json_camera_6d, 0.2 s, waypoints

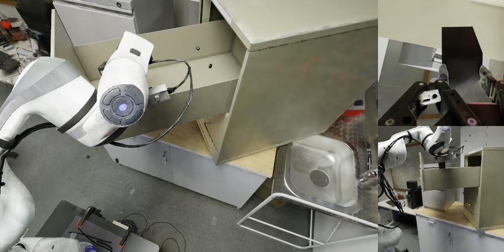R -183 -205 648, -22 -50 84, -94 34 -4, 50. Camera 1115, 2 -56 -83
{"arm": {"position": [-0.183, -0.205, 0.648], "rotation": [0.267, 0.795, 0.544, -0.938, 0.345, -0.043], "gripper": 0.050}}

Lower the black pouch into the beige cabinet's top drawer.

{"arm": {"position": [-0.204, -0.189, 0.672], "rotation": [0.311, 0.820, 0.480, -0.910, 0.403, -0.100], "gripper": 0.010}}
